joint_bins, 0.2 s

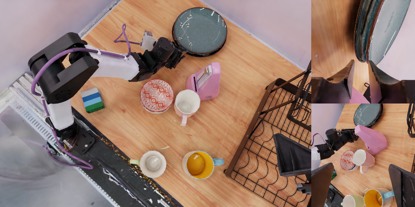R joints 1 68 78 -31 -38 24, 323 -187 358, 73 62 -30, 38 -72 -58, 86. L joints -17 112 56 21 -17 -101, 493 177 53, 83 7 -56, 56 3 83, 23. Camera 132 2 763, 19 17 -97, 65 -76 0

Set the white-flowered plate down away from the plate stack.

128 128 128 128 128 128 255 128 128 128 128 128 128 66
